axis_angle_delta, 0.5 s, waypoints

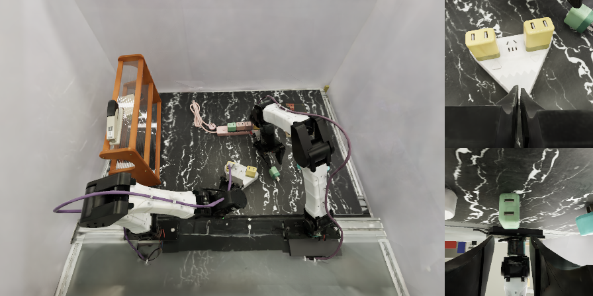R 260 -193 67, -37 -18 -91, 40 -91 2, 44. L 156 -22 97, 78 -39 -48, -44 -90 1, 0. Camera -121 9 845, 51 2 -86, 0 -100 -3

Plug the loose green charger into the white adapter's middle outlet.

right position: -1.1 0.3 -1.4; rotation: 0.86 0.50 -0.13 1.6; gripper: 4.5
left position: 0.0 0.0 0.0; rotation: 0.07 -0.72 -0.69 0.1; gripper: 0.1
